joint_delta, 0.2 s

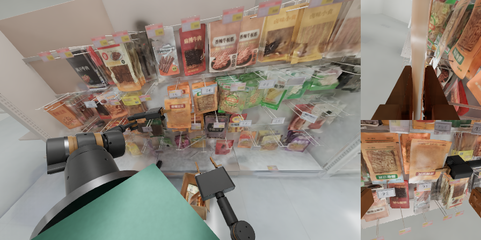R joints 111 -126 43 59 76 -9 -93, 378 271 799, 45 89 5, -89 45 -1, 72. L joints -71 -41 67 -82 22 -66 89, 475 637 908, 75 -66 6, 63 68 -36, 5. Base. Head 49 43. Camera 126 40 1356, 45 64 -62, 73 -66 -16

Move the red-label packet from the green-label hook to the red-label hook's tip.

L502501497495500501493497 B500500500 E500500
